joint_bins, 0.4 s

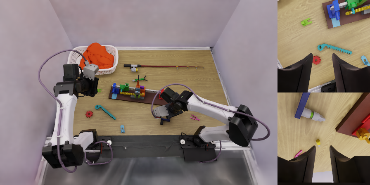R joints 47 74 45 -52 6 -64, 181 -182 71, 18 5 -98, 92 34 19, 28. L joints 5 59 63 -57 18 23, 247 291 213, 59 -26 -76, -40 -92 0, 41. Camera -183 49 938, 49 -1 -87, -1 -100 1

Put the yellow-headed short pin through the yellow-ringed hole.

124 128 120 135 130 121 87 128 129 128 128 128 128 124
